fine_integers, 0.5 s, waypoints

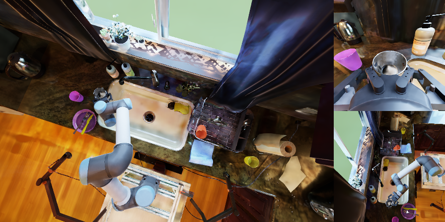R 550 564 62, 62 67 -41, 69 -72 -11, 76. Camera 396 -20 1271, 15 5 -99, 30 -95 0
54972,56399,6198,-21527,-7775,-13194,7571

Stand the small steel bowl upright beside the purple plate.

52338,62583,5839,-19602,-11979,-12150,3564
